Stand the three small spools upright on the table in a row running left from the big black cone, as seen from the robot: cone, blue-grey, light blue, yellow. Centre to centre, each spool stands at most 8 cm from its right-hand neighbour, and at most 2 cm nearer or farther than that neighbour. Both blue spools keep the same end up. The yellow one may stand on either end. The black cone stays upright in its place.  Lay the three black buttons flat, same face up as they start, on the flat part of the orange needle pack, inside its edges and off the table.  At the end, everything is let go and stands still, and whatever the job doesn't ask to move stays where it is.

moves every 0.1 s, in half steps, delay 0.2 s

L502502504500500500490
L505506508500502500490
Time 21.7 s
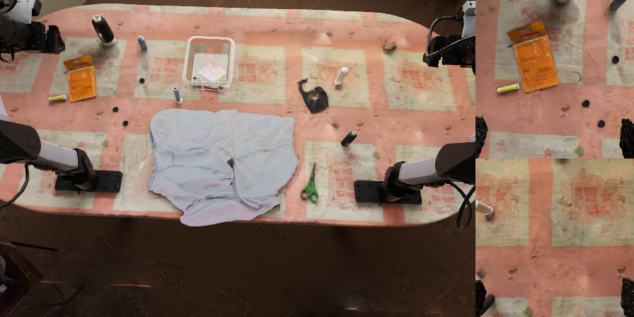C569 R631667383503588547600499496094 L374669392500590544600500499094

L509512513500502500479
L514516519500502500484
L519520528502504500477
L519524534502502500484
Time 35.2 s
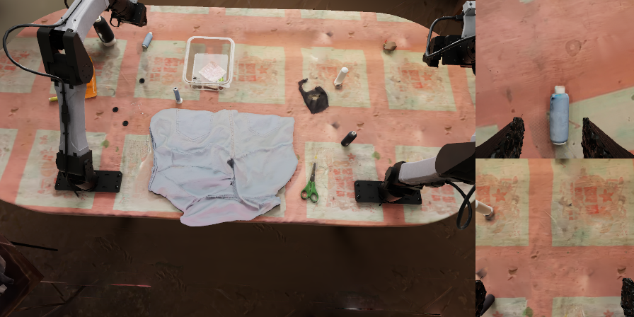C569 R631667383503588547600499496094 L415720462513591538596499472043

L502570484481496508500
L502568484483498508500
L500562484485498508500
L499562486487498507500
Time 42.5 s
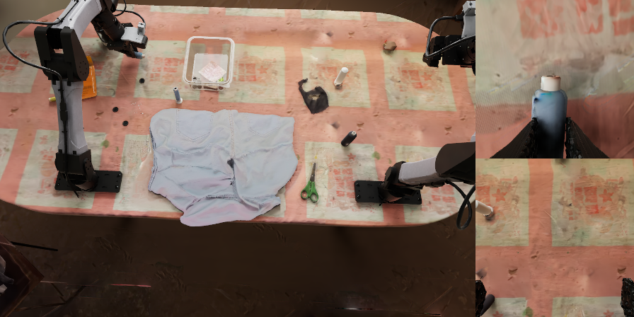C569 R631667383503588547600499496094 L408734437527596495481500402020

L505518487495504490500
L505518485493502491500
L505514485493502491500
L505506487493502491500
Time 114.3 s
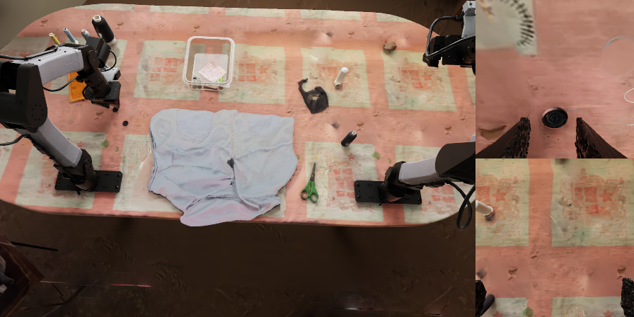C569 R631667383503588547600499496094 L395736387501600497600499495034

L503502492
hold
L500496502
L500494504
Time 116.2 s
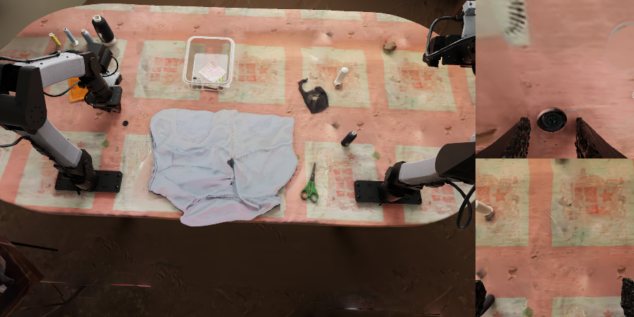C569 R631667383503588547600499496094 L395739385501600499600499495034

L500508500
L500508500
L500508498
L500508498
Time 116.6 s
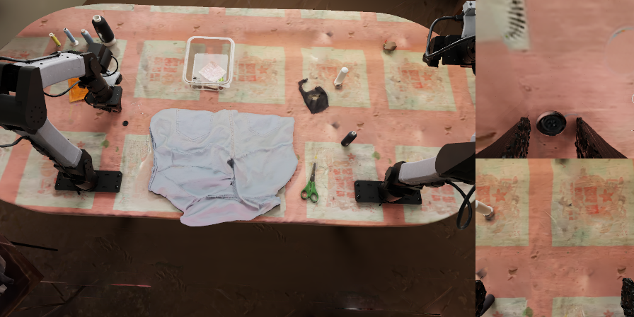C569 R631667383503588547600499496094 L395739385501600500600499495034

L500508498
L500508498
L500508498
L500508498
L500508498
L500508498
L500508498498500500495
L500508498498500500495
L500508498498500500494
L502508498498500498494
L502508496496500498494
L502508496496500498494
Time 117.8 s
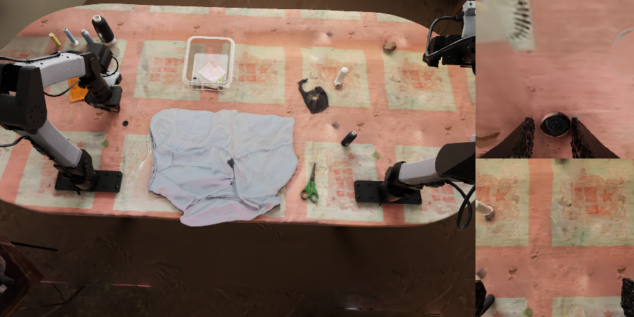C569 R631667383503588547600499496094 L395739385499600500600501495026

L501508494496500498494
L504508496496500498494
L504508496496500498494
L503508494496500498494
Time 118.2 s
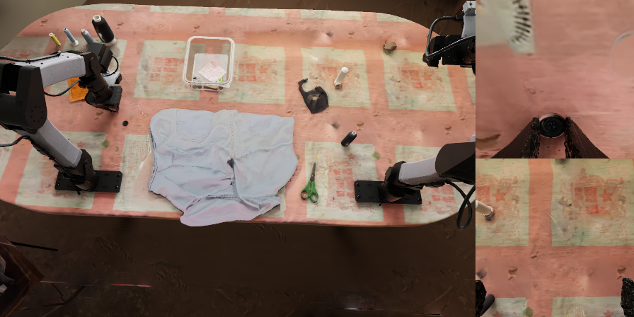C569 R631667383503588547600499496094 L395739386499600500600501495019

L503508494496500498495
L501508494496500498495
L502488496496500498507
L500470496
L483450510496496498500
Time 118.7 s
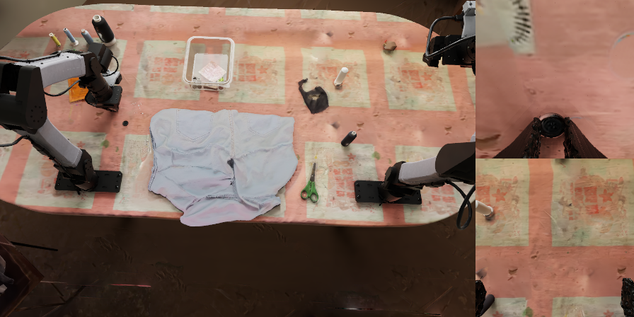C569 R631667383503588547600499496094 L395739386499600500600501495019

L466432523498492498500
L446438541500490498500
L432454541496490498500
L429470537494492497500
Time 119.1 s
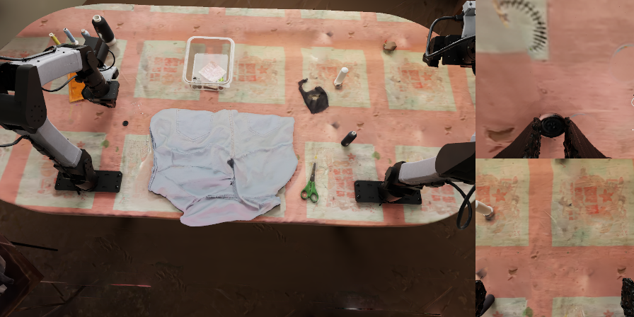C569 R631667383503588547600499496094 L391733391499600502600501500019

L431476537494494497500
L432476543496494496500
L432476547498494496500
L451478533
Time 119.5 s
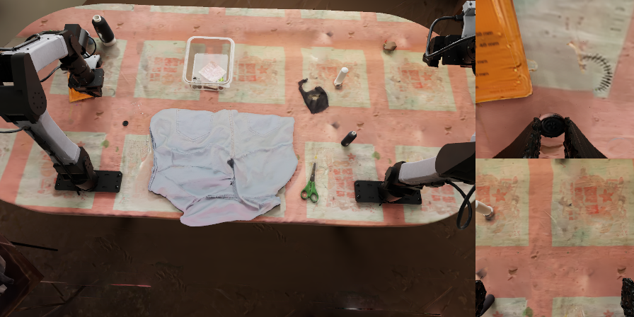C569 R631667383503588547600499496094 L379733398499600499600501508019

L455480529498500496500
L458482524498502496500
L457484528500500496500
L462484522
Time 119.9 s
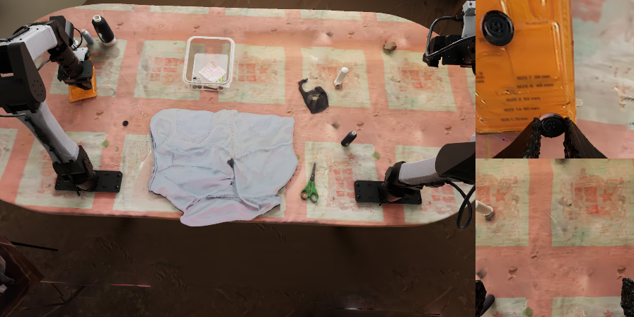C569 R631667383503588547600499496094 L371733404499600499599501512019

L473490515
L483494512
L487496509
L485494512
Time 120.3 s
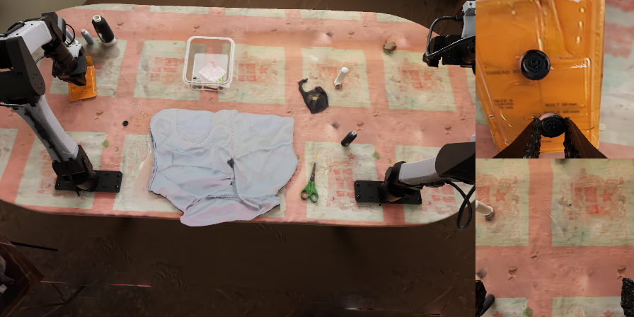C569 R631667383503588547600499496094 L365735408500600498599501513019

L487488513
L489490515
L494492517506502497500
L494496517506502497500
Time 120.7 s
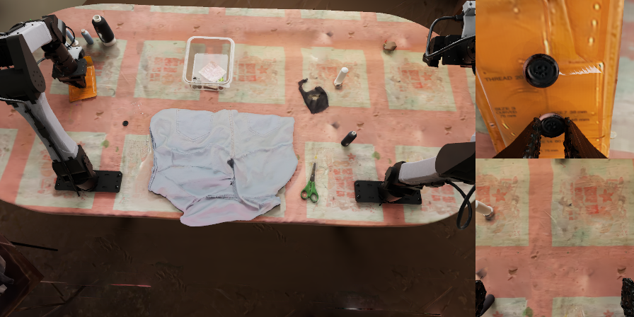C569 R631667383503588547600499496094 L364737407500600496599500513019

L494496517506502497500
L494496517506502497500
L493496515506502497500
L493496515506502497500
L493496515506502497500
L495496513
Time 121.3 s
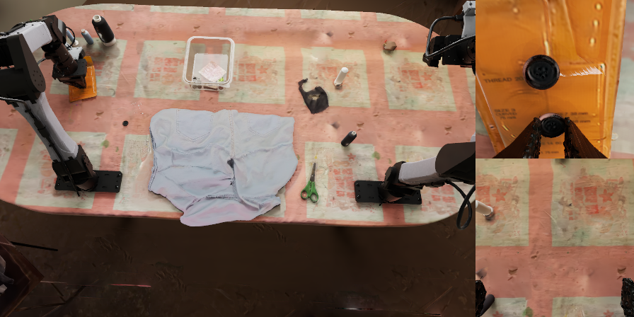C569 R631667383503588547600499496094 L364737407500600496599500513019

L495496513
L497496510
L497496508
L499496506
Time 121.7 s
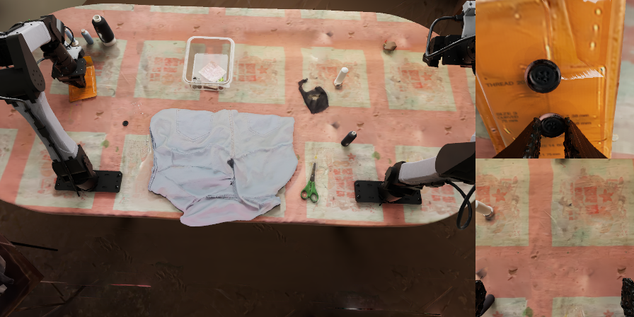C569 R631667383503588547600499496094 L364737408501600496599499512019

L499496506
L500496504
L500496502
L502496498
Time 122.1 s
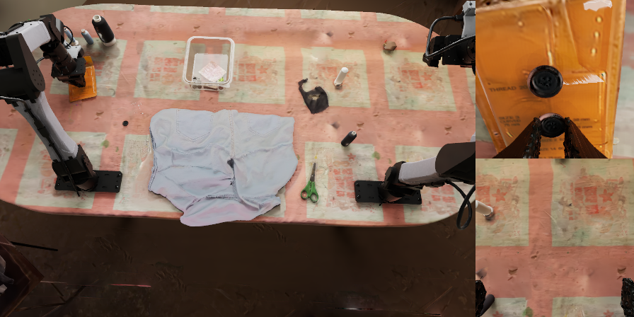C569 R631667383503588547600499496094 L363737409501600498599499512019

L503496494
L503496492
L503496492
L503496492
L503498494498500500514
L503498494498500500511
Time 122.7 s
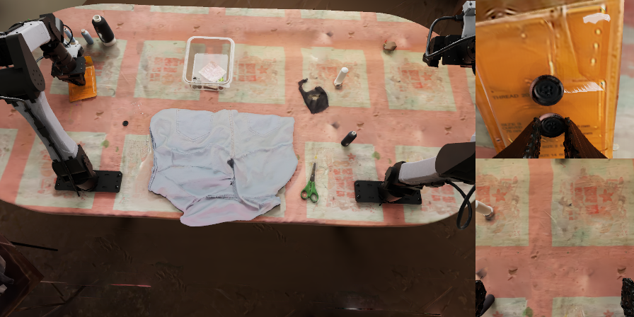C569 R631667383503588547600499496094 L363737410501600499599499512019

L501498492496500500506
L499498492
L499498492
L499498494
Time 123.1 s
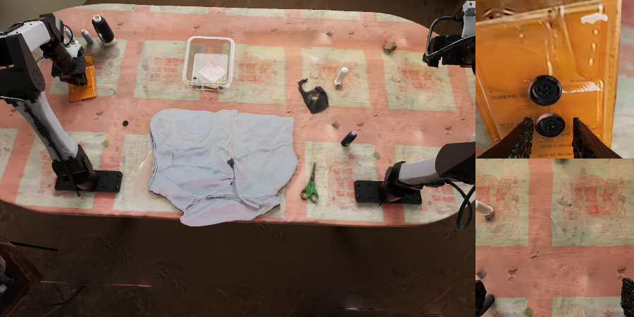C569 R631667383503588547600499496094 L363737410502600499599499512030

L500480496
L500464498
L513448489502502502500
L526438475502506502500
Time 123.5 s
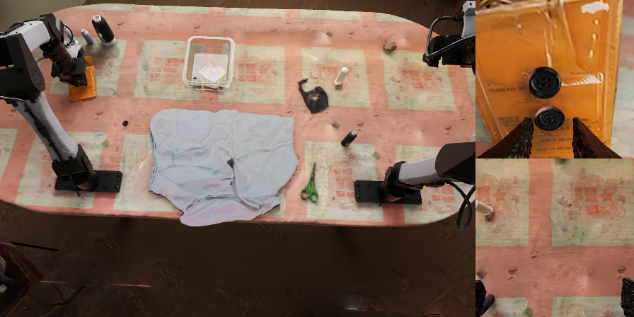C569 R631667383503588547600499496094 L364736409502600497599498512030

L546444455502510502504
L563456444502514502500
L562478436498512502500
L562494434496512500500
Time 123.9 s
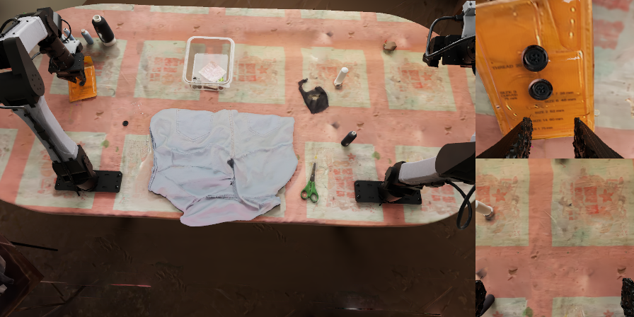C569 R631667383503588547600499496094 L369728406501600500600499507033

L560500436498510500500
L564502433500510502500
L566500437504510502500
L567500441506510501500
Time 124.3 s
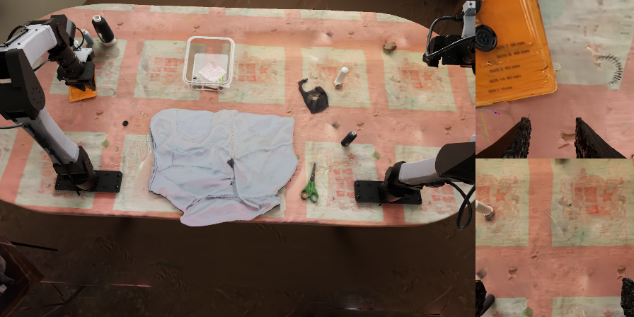C569 R631667383503588547600499496094 L378727397501600496600498499033

L565502445506510501500
L565506449508508501500
L565510449508506501500
L564512452508502501500
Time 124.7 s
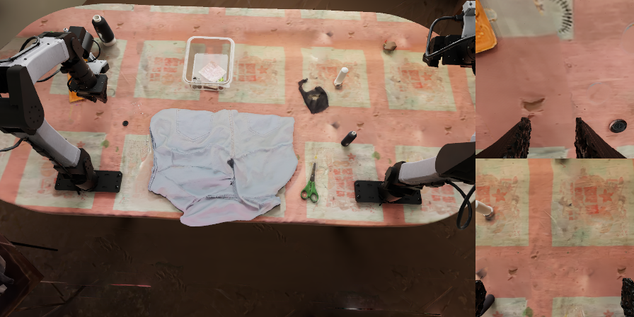C569 R631667383503588547600499496094 L390727384501600495599499489033

L556516458508498499500
L547520467508496499500
L538522474508494499500
L529518485510494499500
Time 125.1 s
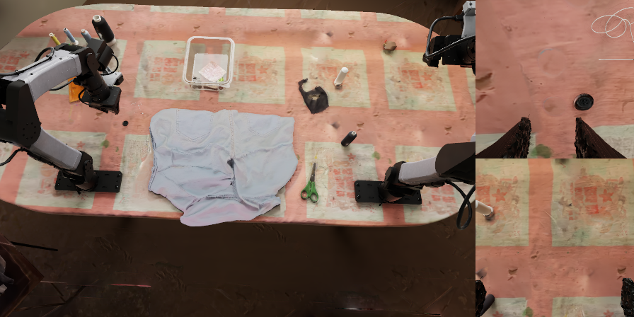C569 R631667383503588547600499496094 L399728376500600494599499484033

L522520494510494497500
L516522498510494497500
L514524501510494497500
L514524501510496497500
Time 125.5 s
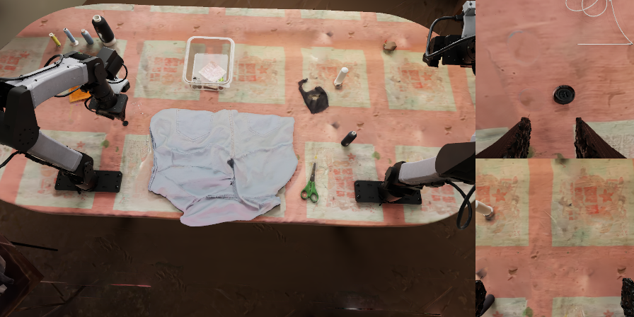C569 R631667383503588547600499496094 L403731372499600494599500484033

L510518503510496497500
L509520505508496497500
L507520507508496499500
L505524506508498499500
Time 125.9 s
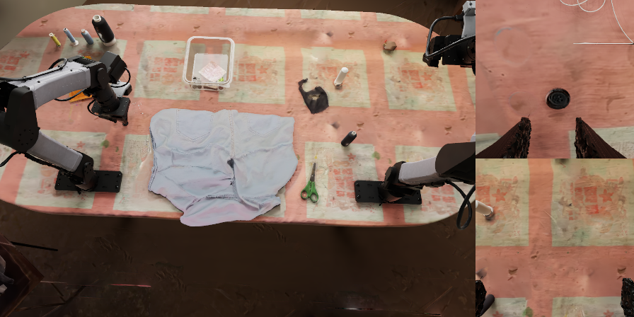C569 R631667383503588547600499496094 L404734371500600495599500485033

L504524504506498499500
L502520502
L504516504
L504514502
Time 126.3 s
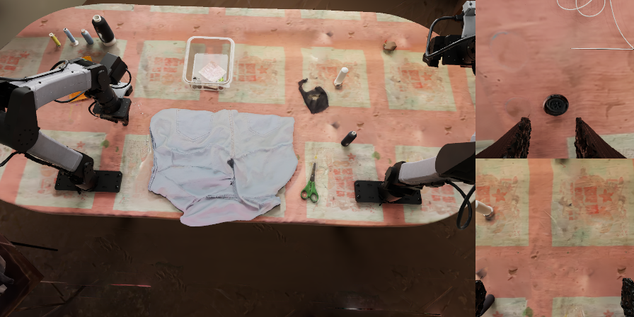C569 R631667383503588547600499496094 L405735372500600497599499485033

L502514500
L502514500
L502512500
L502508502
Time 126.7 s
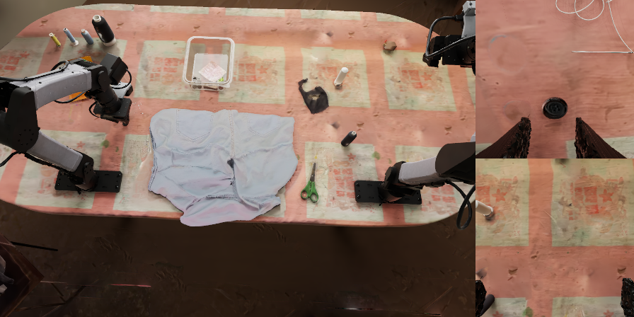C569 R631667383503588547600499496094 L405736372500600497599499486033

L502504504
hold
hold
hold
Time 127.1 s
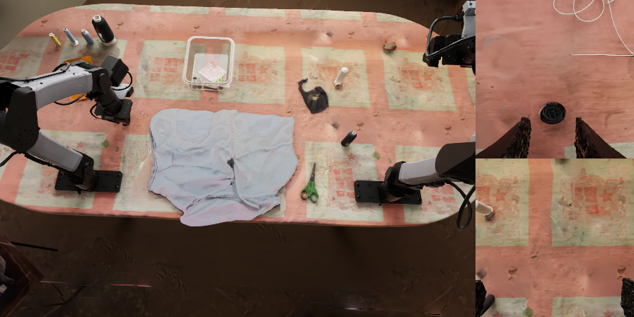C569 R631667383503588547600499496094 L406737372501600498599499486033

hold
L498506498
L498512500
L500512500
L500514502
L500514504
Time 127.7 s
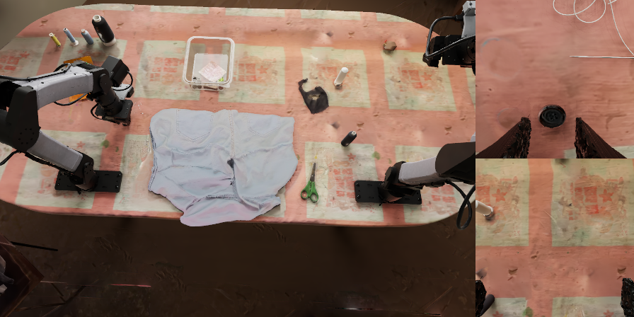C569 R631667383503588547600499496094 L405738372501600498599499486033

L500514502
L500510502
L500506502
L498506500
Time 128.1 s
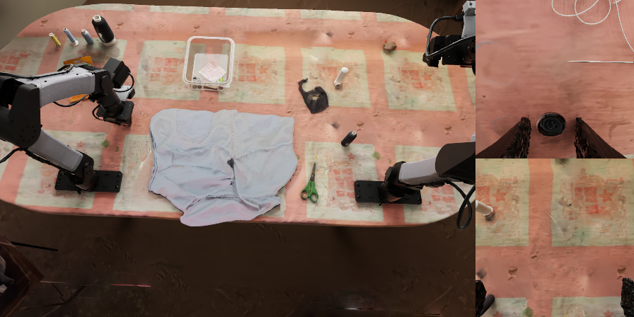C569 R631667383503588547600499496094 L406739372501600498599499486033

L498506500
L498506500
L498506500
L498506500
L498506500
L498506500
L498506500
L500506500
L498506500
L498506500
L498506500500500500495
L498506500500500500495
L500506500500500500494
L502504500500500498494
L502504500500500498494
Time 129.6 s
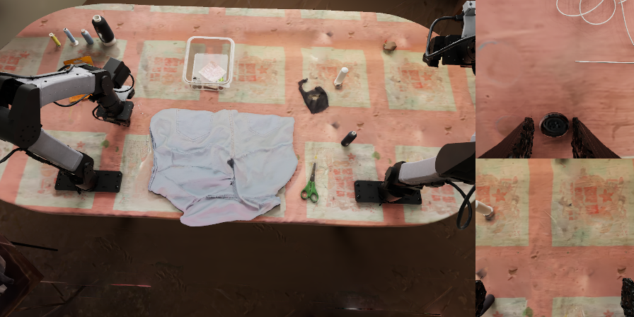C569 R631667383503588547600499496094 L405740372499600498599501486028

L502504498500500498494
L502504498498500498494
L504504498498500498494
L504504496498500498494
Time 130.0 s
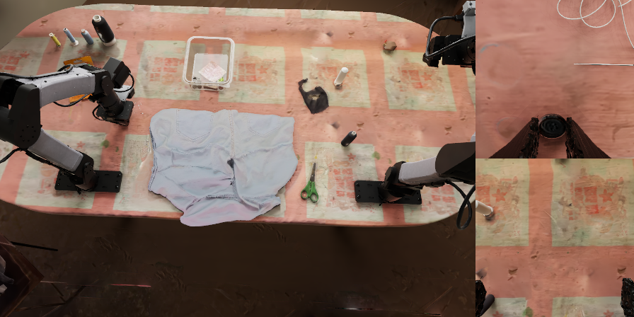C569 R631667383503588547600499496094 L405740373499600499599501486019

L502504496498500498495
L504504496498500498495
L502486496498500498507
L500468498
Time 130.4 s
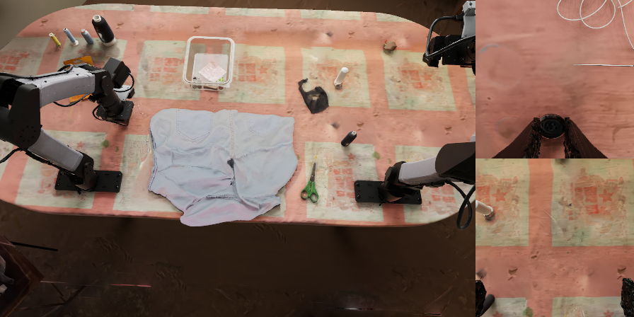C569 R631667383503588547600499496094 L405740373499600499599501486019

L483450512498496498500
L468432523498492498500
L448434541500488498500
L434446545500488498500
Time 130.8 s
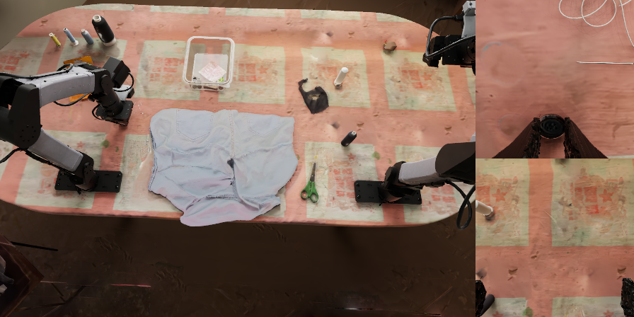C569 R631667383503588547600499496094 L403737374499600498599501489019

L431460537498490498500
L431472537496492498500
L432476541496494498500
L430476547496494498500
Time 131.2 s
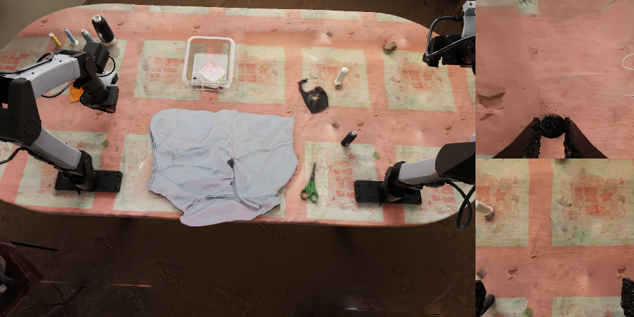C569 R631667383503588547600499496094 L394733382500600500600500499019

L451476535
L451476535498498498500
L445476536498496498500
L434476547498494498500
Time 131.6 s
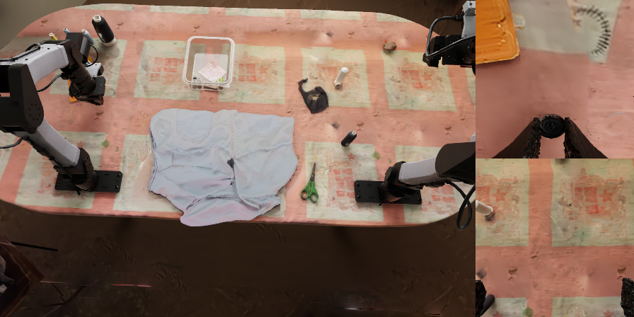C569 R631667383503588547600499496094 L383733389500600499600501507019

L447476535
L453480531498500498500
L458482524
L456486526498502498500
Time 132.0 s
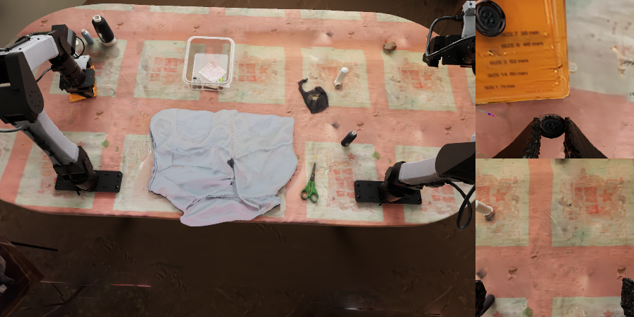C569 R631667383503588547600499496094 L374733396500600499599501513019

L460484522
L471490515
L479492512
L483496510
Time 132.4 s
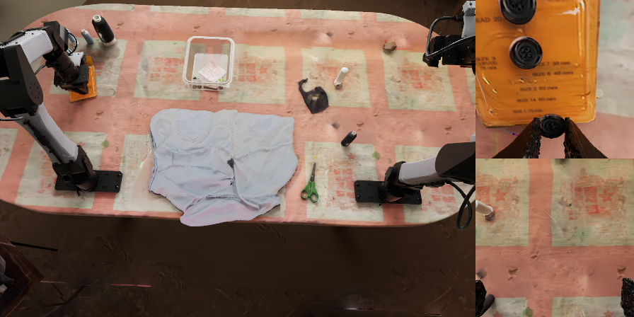C569 R631667383503588547600499496094 L368734400500600499599500513019

L483494514
L484490518
L486490519
L488492521506502499500
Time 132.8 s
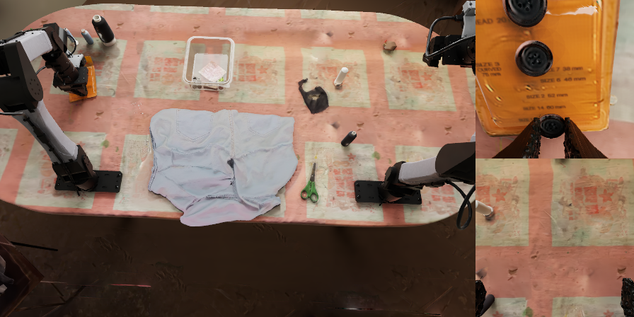C569 R631667383503588547600499496094 L367737399500600495599500513019

L490496519506502499500
L490496519506502499500
L490496517
L490496517
L490496517
L490496517
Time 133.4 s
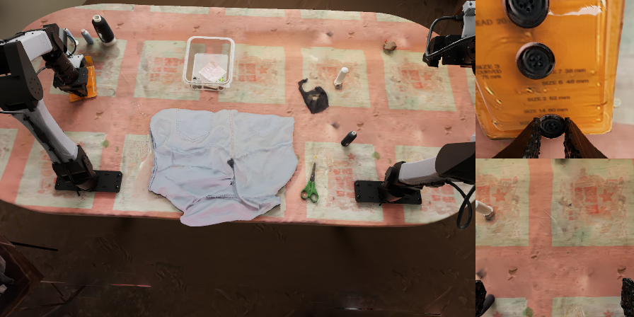C569 R631667383503588547600499496094 L367737399501600495599500512019

L491496515
L495496511
L499496508
L501496506
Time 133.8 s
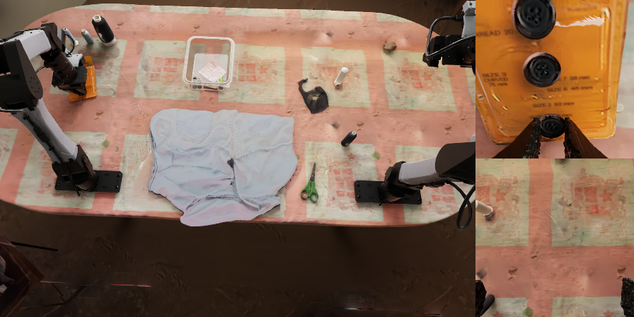C569 R631667383503588547600499496094 L365737401501600496599499512019

L501496506
L500498504
L502498500
L502498498
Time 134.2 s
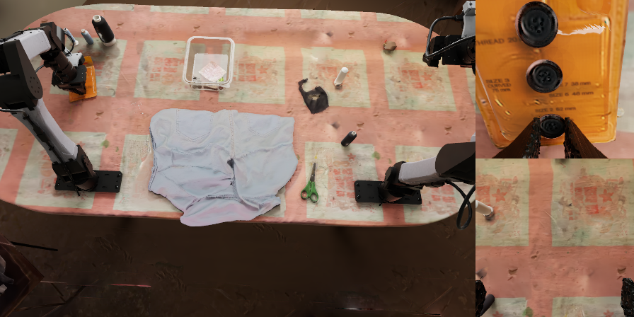C569 R631667383503588547600499496094 L365737402501600498599500512019

L504498496
L504498496
L504498496
L502498496
L502498496
L502498496
L502498496500498498514
L502498496500498498511
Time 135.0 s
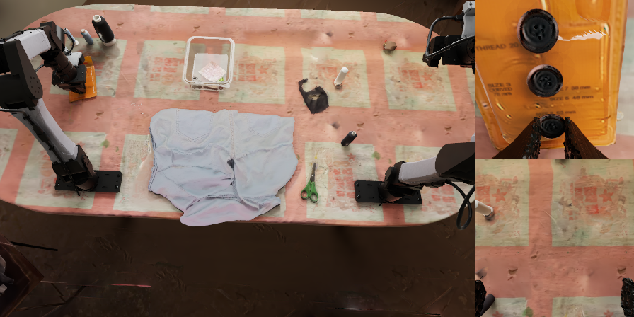C569 R631667383503588547600499496094 L365737402500600498599500512019

L502498496500500500505
L497498494
L497498494
L497498494
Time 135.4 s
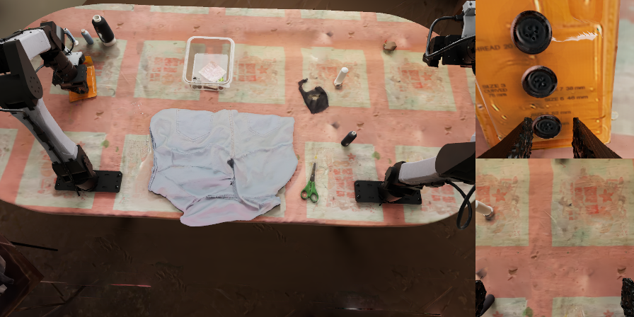C569 R631667383503588547600499496094 L366737402502600499599498512030

L500482496
L500464496
L500442496502500502506
L500422498508500503506
L504416500518502504511
L506422499524502504508
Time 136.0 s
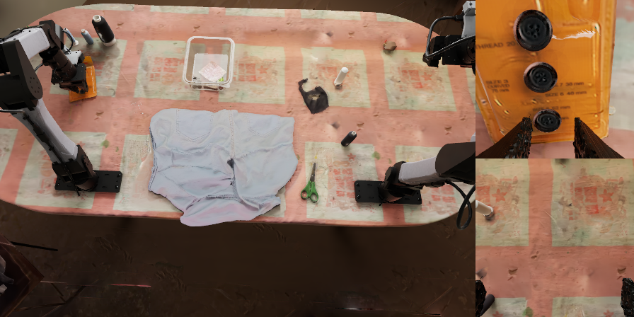C569 R631667383503588547600499496094 L366733403502600500599498512035

L510432499530504503507
L514448497534504503500
L514454501541506504500
L515452515549508503500
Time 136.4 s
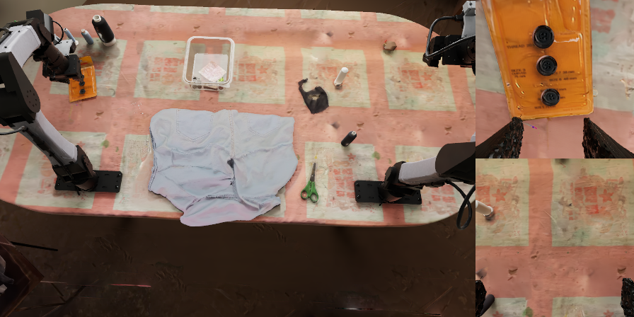C569 R631667383503588547600499496094 L366722402499599514599500511045

L515446527555510503500
L515442533559510502500
L518440536560512500500
L518436538560512500500
